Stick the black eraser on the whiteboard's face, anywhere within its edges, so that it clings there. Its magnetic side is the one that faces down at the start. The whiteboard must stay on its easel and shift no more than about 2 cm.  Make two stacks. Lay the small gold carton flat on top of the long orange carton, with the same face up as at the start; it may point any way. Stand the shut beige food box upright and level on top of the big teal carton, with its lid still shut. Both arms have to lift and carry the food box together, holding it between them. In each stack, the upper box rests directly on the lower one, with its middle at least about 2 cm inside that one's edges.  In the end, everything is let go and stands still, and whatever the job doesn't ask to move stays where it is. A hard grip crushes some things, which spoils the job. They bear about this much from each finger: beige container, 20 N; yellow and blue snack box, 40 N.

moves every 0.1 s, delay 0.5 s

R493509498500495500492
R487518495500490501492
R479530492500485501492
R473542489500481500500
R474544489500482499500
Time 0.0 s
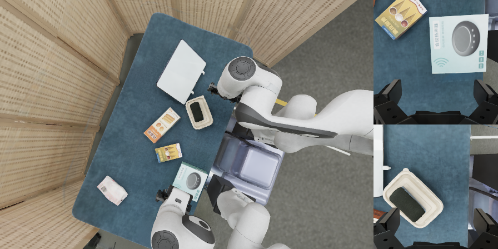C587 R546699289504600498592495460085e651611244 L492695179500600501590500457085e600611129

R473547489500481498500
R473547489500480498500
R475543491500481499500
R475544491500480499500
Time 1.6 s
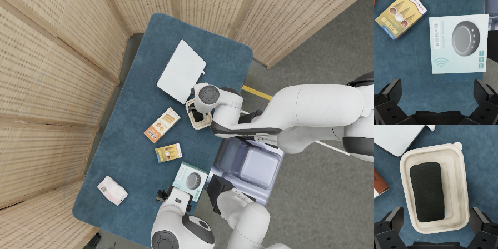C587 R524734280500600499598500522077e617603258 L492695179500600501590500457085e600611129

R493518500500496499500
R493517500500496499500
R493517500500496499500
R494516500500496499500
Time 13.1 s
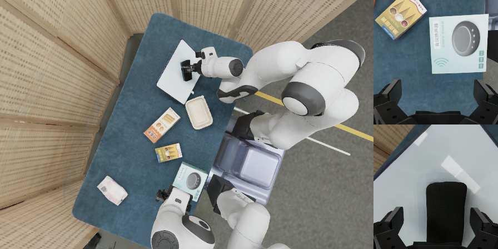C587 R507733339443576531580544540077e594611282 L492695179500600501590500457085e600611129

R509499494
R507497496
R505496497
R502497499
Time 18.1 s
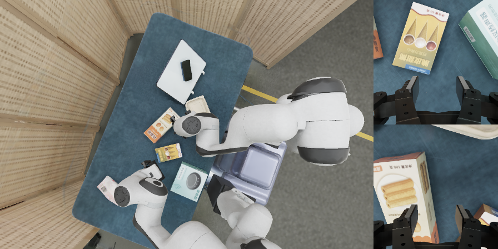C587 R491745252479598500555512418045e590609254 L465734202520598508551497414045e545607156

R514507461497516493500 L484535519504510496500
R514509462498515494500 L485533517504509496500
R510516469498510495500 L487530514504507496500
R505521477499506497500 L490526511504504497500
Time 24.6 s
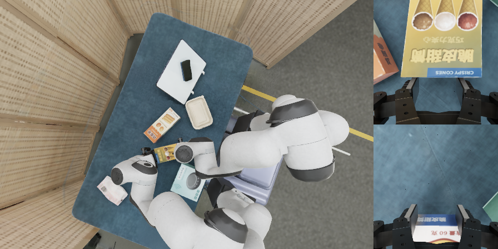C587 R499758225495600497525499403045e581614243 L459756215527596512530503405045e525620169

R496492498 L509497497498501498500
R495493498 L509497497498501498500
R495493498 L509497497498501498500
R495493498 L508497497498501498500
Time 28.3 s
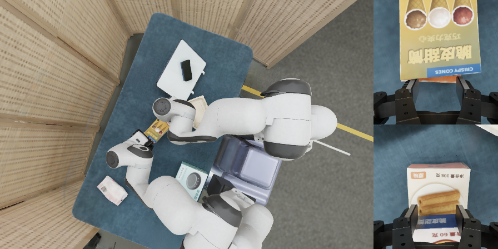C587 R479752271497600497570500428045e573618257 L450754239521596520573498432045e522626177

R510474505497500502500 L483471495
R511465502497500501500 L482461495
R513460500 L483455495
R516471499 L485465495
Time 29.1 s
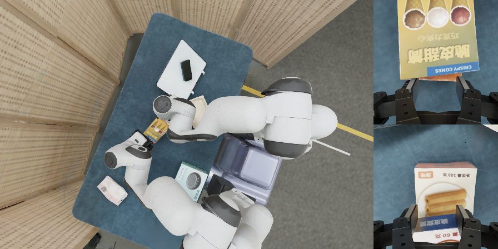C587 R477746272494600496569502428045e575617258 L449749239522595521573498432045e522625176

R517507502500499497500 L489501495
R513505502 L492501498
R508501501 L494502501
R504498501 L497502502
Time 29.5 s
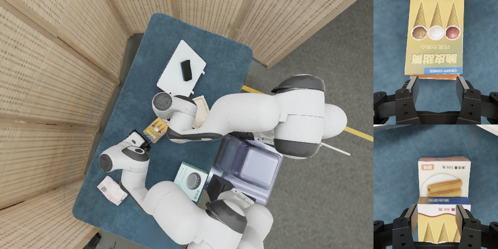C587 R477740272492600495569502428045e579614258 L448743239522595523573499432045e524623174

R501496500 L498503502
R500497499 L500503502
R500499498 L500502502
R500501498 L501500501
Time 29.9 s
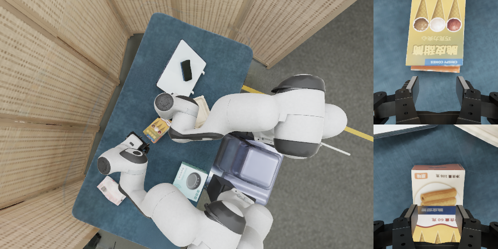C587 R481743272495600495569500428045e579614258 L446743237521595523574500433045e524623173

R500502498 L501499501
R500502499 L502498501
L502499501
L502499500
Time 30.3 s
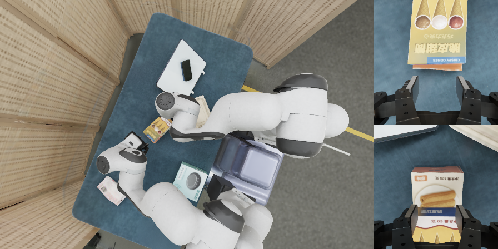C587 R481742273495600495570500428045e580613259 L445744237521595522573499432045e523623174

hold
hold
hold
hold
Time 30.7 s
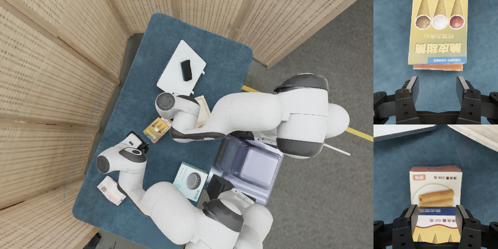C587 R481742272495600495570500428045e580613259 L445744237521595522573499432045e523624174

R508501502498502502487 L510499505501501499515
R518501505495504504487 L519498511502503498515
R532500507492506507487 L531498519503506496514
R541497508489508510500 L540498524504508495500
R546494508489509511500 L543498525505508494500
R550492508489509512500 L545497525505508494500
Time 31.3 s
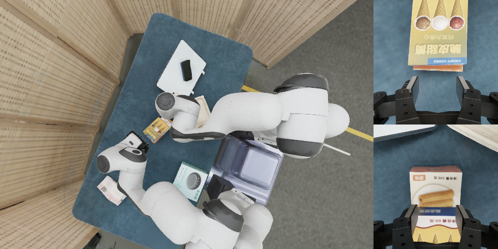C587 R482742272495600495570500428045e581613259 L446744238522595522573499432047e523624174

R550491507489510512500 L545495524506508493500
R550491507489510513500 L546494525507508493500
R550491508489510512500 L547493525508507492500
R549492510490510512500 L547493526508507492500
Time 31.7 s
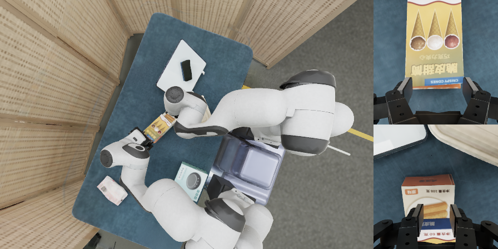C587 R491744275490599486566496425032e586610261 L454744244527594522567498426060e524624175

R549492511490511512500 L547493526507507492500
R549493512490511512500 L547494526507507493500
R549494512490511512500 L547495527507507493500
R549494510489511511500 L546497527507507492500
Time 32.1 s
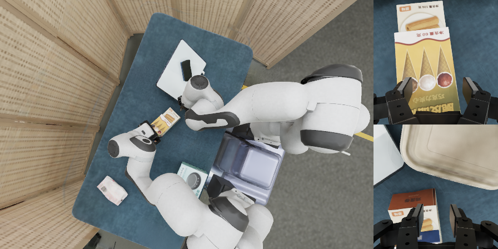C587 R505744278479594475560492420032e597606263 L466744253535591521559496419060e525624177

R548496508488511512500 L546501526507507492500
R545497507487510512500 L543504526507507492500
R541498506488510512500 L539507525507506492500
R530498504490508510500 L530508521506504493500
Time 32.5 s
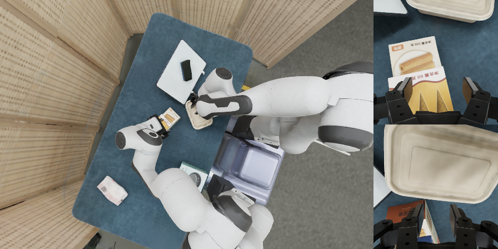C587 R519744281467589468554490416032e608604264 L479744261543588521550496414060e526624179

R521502503492507508500 L522514517505502494500
R513506501494506507500 L515516514505501495500
R508509501495506506500 L511517513505500495500
R507511502496505504500 L508517514504499496500
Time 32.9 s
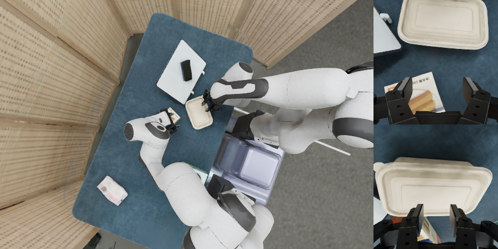C587 R534745285457582462548485414032e617603265 L492743268550584520541497409060e527624181

R507513504497504502500 L506515514504499497500
R506514506497504501500 L504512516504498497500
R505515507497504501500 L503511516505498498500
R505515507497504501500 L503510516505498498500
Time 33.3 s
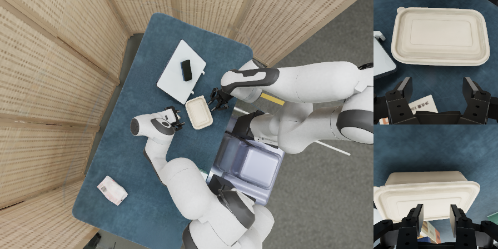C587 R540746285450576459546483413032e620603267 L499747270554582519536497407060e527626183

R505515508498504501500 L503511515505498498500
R504514508498504501500 L502510515504497498500
R502511508499504500500 L501508514504497498500
R500509508499503500500 L499506513504497499500
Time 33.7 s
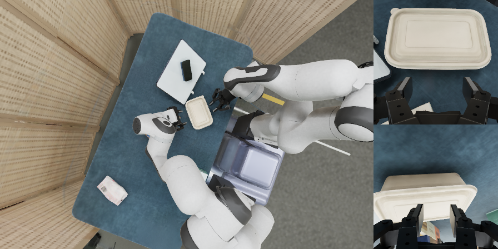C587 R542748284447574458545482413032e619603268 L501750271556581518534497406060e525628184

R498507508499503500500 L499504513504497499500
R497506508499503500500 L498503512504496499500
R497506508500503500500 L499502512504496499500
R497506509500503500500 L499503510503497499500
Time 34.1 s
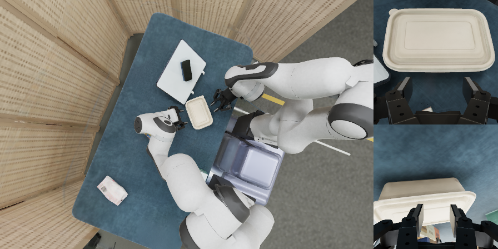C587 R544750284446572457544481412032e616604269 L502753272557580518533497406060e525629185

R498506508 L499503506
R498505505 L500502504
R498503503
hold
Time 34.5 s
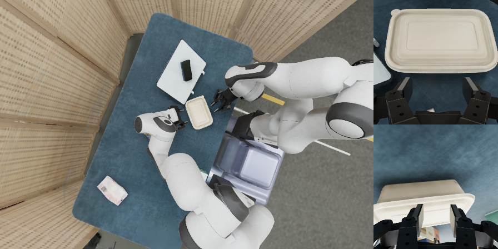C587 R544751284446572457544480412032e615604269 L502753273557580520535499406060e524629185

R499499498
R499498497
R499498497
R500498497
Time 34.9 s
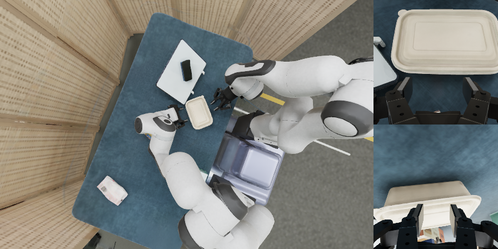C587 R544752287445572458542480411032e613604270 L502754275557579522536500407060e524630186

R500498498
R501498499
R501498499
R501498499
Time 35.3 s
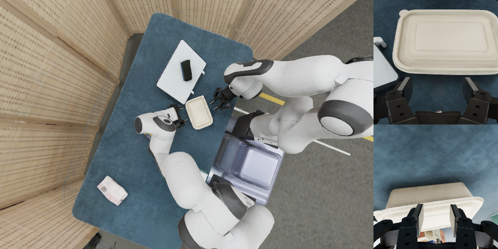C587 R544752287445572458542480411032e611604270 L502754275557579522536500407060e524630186

R501498499
R501505500 L500506498
R501511500 L501513498
R501519500 L501520498
R503527499 L501527498
R503532499 L501531499
R502535501499498498500 L501532500
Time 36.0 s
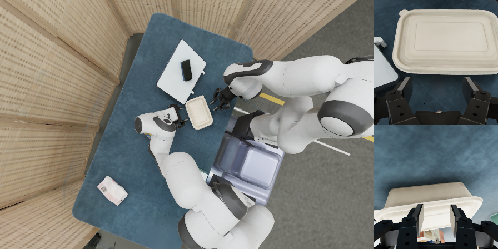C587 R544752287445572458542480411032e611604270 L502754275557579522536500407060e523631186

R495535502500498497500 L504529502
R490533501500498497500 L507526505
R486529498500498497500 L509520507
R483526495499497498500 L510517508
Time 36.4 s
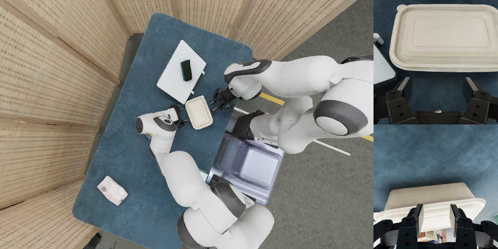C587 R544755286443571459541482411032e606605271 L502759275557579522536500407060e522633187

R483520494499497498500 L511511508
R484515495 L511507508
R485511495 L511504507
R486509495 L511503505
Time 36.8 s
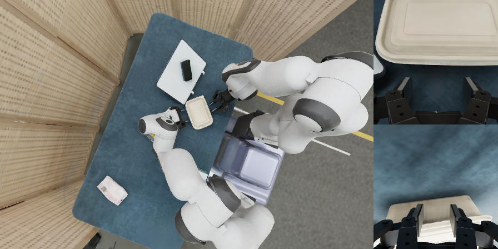C587 R543762286443572460540481410032e596608273 L504766274557579522536499407060e521636189

R490508496 L508503503
R494508497 L505504500
R494508497 L505503499
R494508497 L505503499
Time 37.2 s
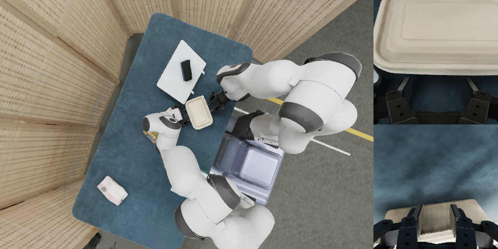C587 R538765285444572459541481411032e589610273 L507768277557579522536500407060e521637191

R495499498 L505494499
R495491498 L504486499
R496479498 L504474498
R497468498 L503462498
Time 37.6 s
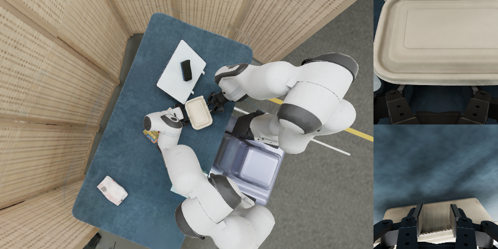C587 R537765284444572459541481411032e589610272 L508768278557579522536501407060e522637191

R497461498 L503457497
R498458497 L503456495
R500466494 L505467492
R502475492 L507478490497500498500
R504484492 L508488489497500498500
R504489493 L508493490497500497500
R503491494 L507494491497500497500
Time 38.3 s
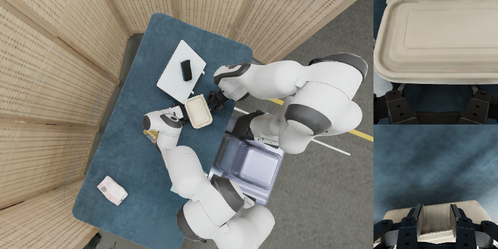C587 R536760286446574459541480411032e594608271 L507761280556580524536503407060e523634190

R502491495 L506493493497500498500
R501491496 L505492494
R500491497 L503493495
R499493498 L503495497
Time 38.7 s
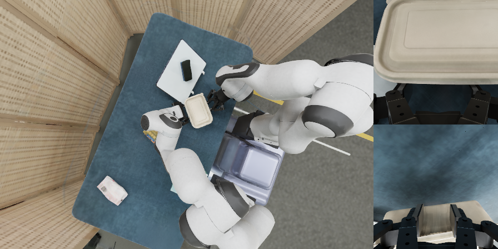C587 R536756285445573459541481411032e602606270 L507757279556580524536503407060e525631188

R499496499 L502498498
L502501499
L502503499
R499501501 L502503500
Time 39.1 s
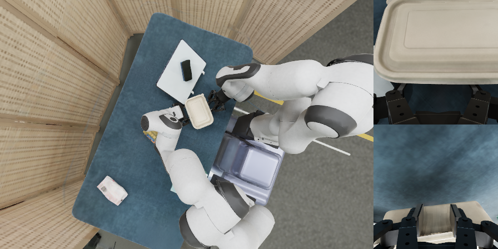C587 R537755284446573458542480411032e604605270 L508756278557579523537500407060e525630187

R498501501 L501503500
R498501502 L501503500
R498501502 L501503500
R498501502 L501503501
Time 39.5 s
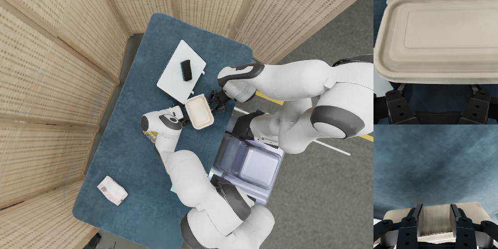C587 R537753284445572458542480411032e606605270 L508754277557579523537500407060e526629187

R498501502 L501503501
R497501502 L501503501
R497501502 L501503501
R497501502 L500503501
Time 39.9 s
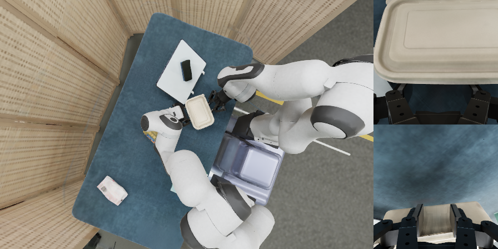C587 R537753284446572458542480411032e607605269 L508755277557579522536499407060e526629187

R497501501 L500503501
R497501501 L500503501
R497490501500498501500 L500491499501498500500
R496478502500496501500 L500480497501496500500
R493465491500493501500 L498466482501493500500
R489453479500492502500 L496454467501489500500
R487458466500492503500 L495457454501488499500
R489468458501493503500 L497464446502488499500
R494481458501493502500 L501474447502489498500
R497492457502493500500 L503483448502490498500
R497497458502493499500 L501487451503490499500
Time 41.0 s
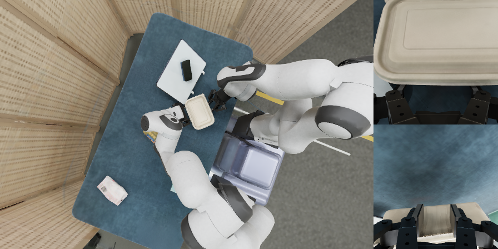C587 R536748283450573453548478415032e612604268 L507751275556580523539499408060e528626184

R496499460502494499500 L499488454504490499500
R494499459502495500500 L497488455505490500500
R492498459502495500500 L495487454505490501500
R493498460502495500500 L495486457505490501500
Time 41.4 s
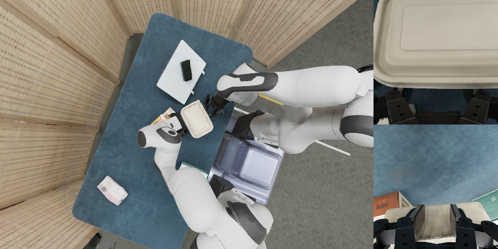C587 R532740271452571448556479420032e621603265 L505744260553580527548497412060e533618174

R492498460502495500500 L494485456505490502500
R490497461502496500500 L493484456505489502500
R489497464502496501500 L493484458505489502500
R488498463502496500500 L493484457505489502500
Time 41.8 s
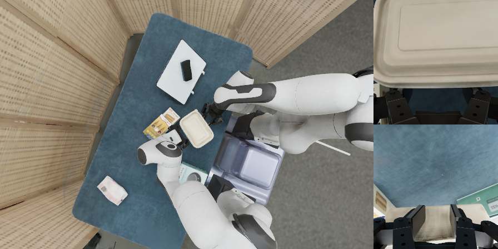C587 R530739259458572444563479425032e622603263 L504744245553580530555496416060e537613168

R488499462502496500500 L492484457505489502500
R489501464502496499500 L492484459506489502500
R489503463502495499500 L492484458506489502500
R488505462502495499500 L493483458506489502500
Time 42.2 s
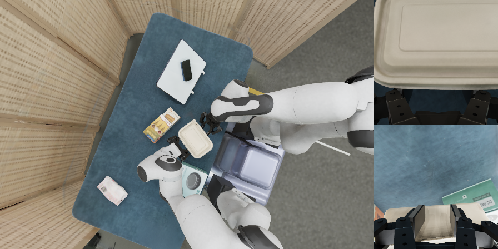C587 R528738247463571441569479431032e621603262 L503743231550580533561495421060e542609162

R488508464502495499500 L493483460506489502500
R487510463503495498500 L493483459506489501500
R487512462503495498500 L492482457506489502500
R487512463503495497500 L492483458505490502500
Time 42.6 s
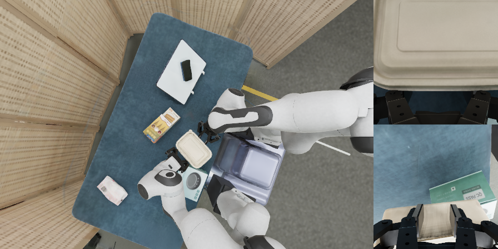C587 R525735235466571438575480437032e620603260 L502742217547580537567495426060e547607156

R487513461503495497500 L492483456504490502500
R486513460503495498500 L491483455504491502500
R487513461503495498500 L491483456504491502500
R486514460503495498500 L491483455504491503500
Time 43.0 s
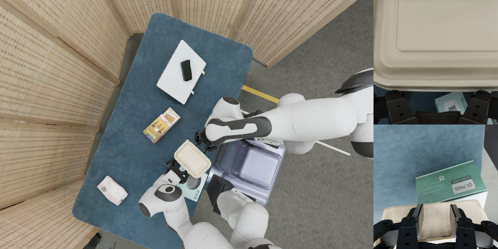C587 R523733223470570435580481443032e618603258 L500742204543580542574496433060e552605151

R486514459503495498500 L491484454504491503500
R487515462503495498500 L492484457504491503500
R486521462503495498500 L492490457504491503500
R486528463503494498500 L493497457503490503500
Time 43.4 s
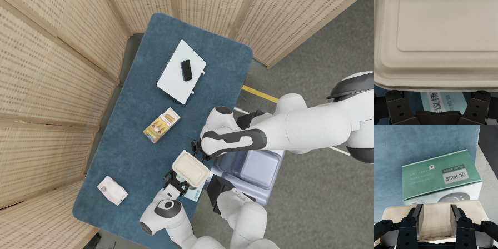C587 R520732211476570433584481450032e613603256 L499741190539580546579496439060e556604147

R489528474503496498500 L494497470503492503500
R492534485503498498500 L495503483503495503500
R494537495504500499500 L495509493503497503500
R495537500503501500500 L494513499502499503500
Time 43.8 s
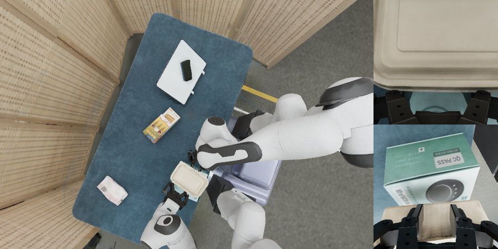C587 R516731199481570431588480456032e607604253 L498740177535580549584496446060e559603144

R496536501503501501500 L494516501503499502500
R495530502503502501500 L493512502503499502500
R494524502504502501500 L492508504504498502500
R499517508504502501500 L489502498504498503500
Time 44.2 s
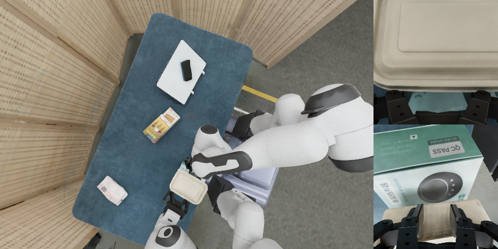C587 R515735192486570430589479461032e600606250 L498742169532580551587497451060e558604142

R505512513504502502500 L487497492504498503500
R510500521504502502500 L483485485504497503500
R515488529504502502500 L480473478504497503500
R518472533504502501500 L478456475503497503500
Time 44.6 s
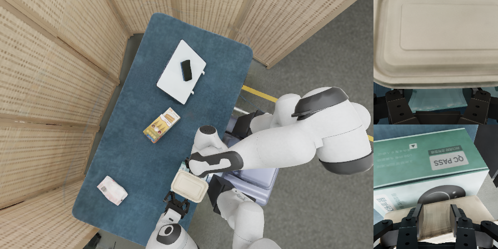C587 R515741192487570430589478461032e596607249 L499746168533580550586496450060e556604142

R520457535503502501500 L476442474503497504500
R520457530502502500540 L477441479502496504525
R521462524501502500540 L481446483502496505525
R520480519501502500540 L486462487502496504523
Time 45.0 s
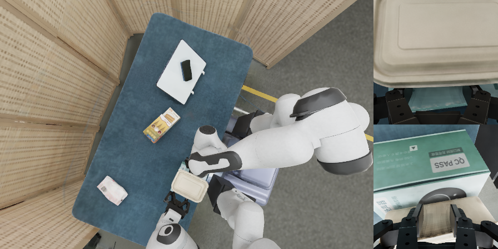C587 R515740193487570430590479461032e598607250 L499745166534579551586496450060e556604142

R518496516502502499540 L489476490501497503510
R515507514502501498528 L491485491501497503500
R513512513502501497516 L491490492501497502500
R511512512502501497500 L491490492501497502500
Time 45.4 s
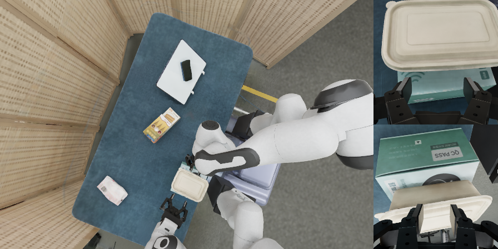C587 R516727198485571431590481460044e609604253 L495733161534579552586497449075e562603140

R510511512502501498500 L491490492501497502500
R508509510 L491490492501497502500
R505505507 L493491494
R502502504 L497494497
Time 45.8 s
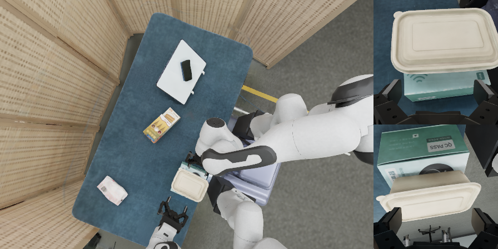C587 R518723200484571431590481460084e616603255 L495729161533579552586498449085e566603140

L500497500
R499498499
R499498499 L502501501
R499498499 L502502501
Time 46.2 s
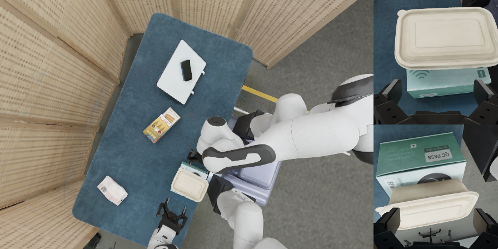C587 R521726202485572432589479459085e616603255 L492728159530579553587499452085e567603139

L502502501
L502502501
L501502501
L501502501
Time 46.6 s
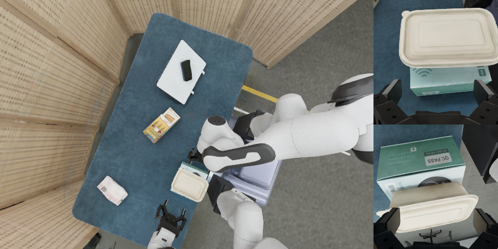C587 R521726203485572432589479459085e616603256 L492726159529579554588500452085e568603139

L501502501
hold
hold
hold
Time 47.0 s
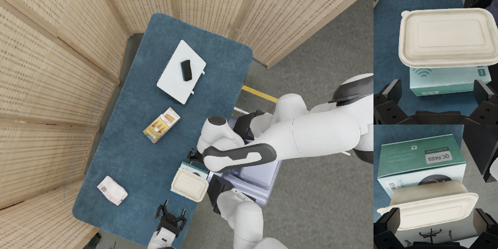C587 R521725202485572432589480459085e617603256 L492726159530579554588500452085e568603139

hold
hold
hold
hold
